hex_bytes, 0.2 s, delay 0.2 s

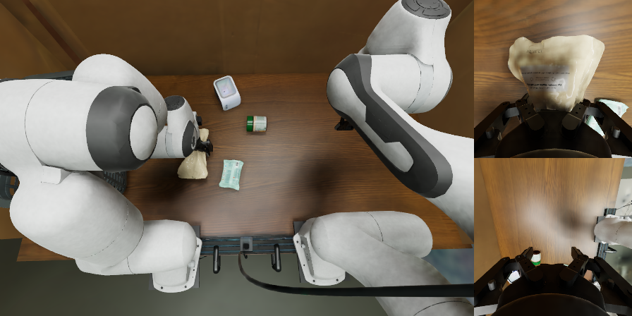R 285 575 340, 0 100 2, 2 2 -100, 85. L -165 888 329, 6 99 -12, 100 -5 5, 83. Camera 907, 0 94 33, 100 0 0

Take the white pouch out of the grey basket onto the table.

8008008008008008000007F780380580080080000B
